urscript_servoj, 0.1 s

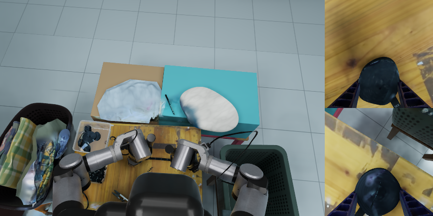R joints -52 -34 67 -94 -38 89 37, 341 -152 27, 19 -27 -94, -83 -56 0, 54. L joints -51 32 -60 -88 45 88 -39, 346 122 27, 7 16 -99, 91 -41 0, 50. Camera 45 -21 1286, 42 2 -91, 6 -100 0
servoj([-0.9077, -0.5887, 1.1727, -1.6444, -0.6551, 1.5543, 0.6456]) # right
rq_move(121) # right
servoj([-0.8863, 0.5544, -1.0533, -1.5378, 0.7857, 1.5288, -0.6861]) # left
rq_move(132) # left

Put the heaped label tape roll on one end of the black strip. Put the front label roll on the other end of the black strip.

servoj([-0.9039, -0.5795, 1.1780, -1.6210, -0.6489, 1.5357, 0.6404]) # right
rq_move(157) # right
servoj([-0.8831, 0.5453, -1.0606, -1.5138, 0.7783, 1.5127, -0.6789]) # left
rq_move(157) # left
